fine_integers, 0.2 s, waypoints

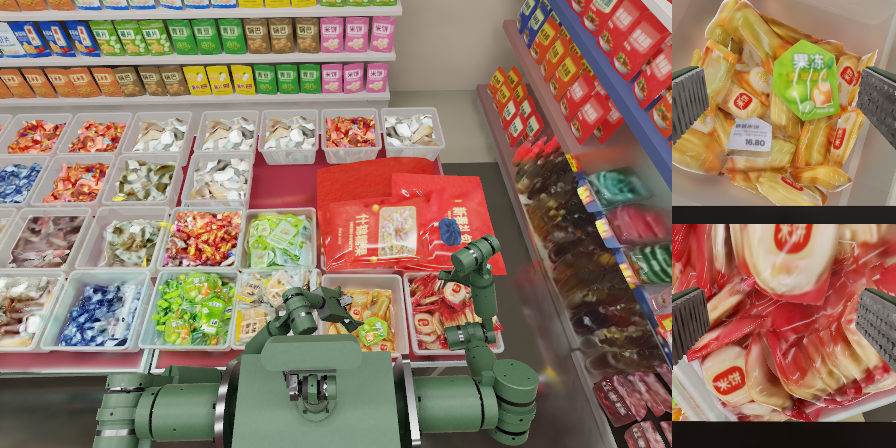R 383 -453 215, 5 -2 -100, -43 -90 0, 82. L 327 -112 203, 17 -52 -84, -94 -34 2, 82. Camera -114 -35 1403, 55 -1 -83, -3 -100 0
38317,-45350,21514,30571,-6844,773,8203,32697,-11170,20262,22258,-15575,6485,8228

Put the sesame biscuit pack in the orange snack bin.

38318,-45418,21594,30567,-6886,666,8518,35212,-5058,20739,22183,-15534,6931,8517
